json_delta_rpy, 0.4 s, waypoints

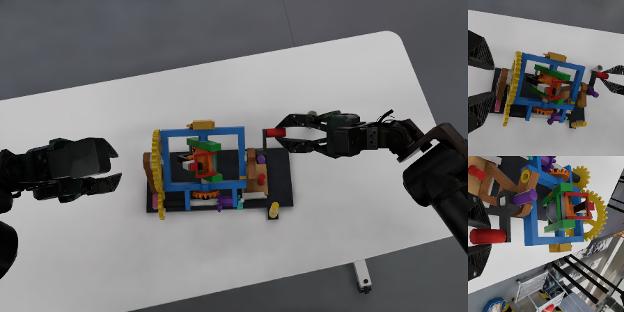R 541 -200 175, 40 76 -51, 86 -12 50, 19. L 472 127 316, 29 -45 -85, -95 -3 -31, 29. Camera 149 -28 1099, 36 -7 -93, -18 -98 0

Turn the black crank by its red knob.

{"right": {"position": {"x": 5.1, "y": -0.6, "z": -12.3}, "rotation": {"roll": 0.3, "pitch": 0.1, "yaw": -0.1}, "grip": 0.05}, "left": {"position": {"x": 0.6, "y": 0.3, "z": -0.1}, "rotation": {"roll": 0.1, "pitch": 0.1, "yaw": -0.1}, "grip": 0.31}}
